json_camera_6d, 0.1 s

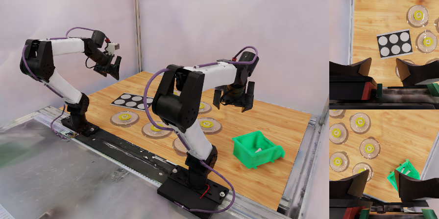R 252 -11 923, 18 24 96, 97 13 -21, 83. L -273 -176 1247, 38 29 88, 86 25 -45, 83. Camera 621, 0 -87 -49
{"right": {"position": [0.252, -0.011, 0.923], "rotation": [0.175, -0.963, 0.205, 0.968, 0.131, -0.212], "gripper": 0.083}, "left": {"position": [-0.273, -0.176, 1.247], "rotation": [0.348, -0.925, 0.150, 0.856, 0.249, -0.454], "gripper": 0.083}}

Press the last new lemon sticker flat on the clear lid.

{"done": true}
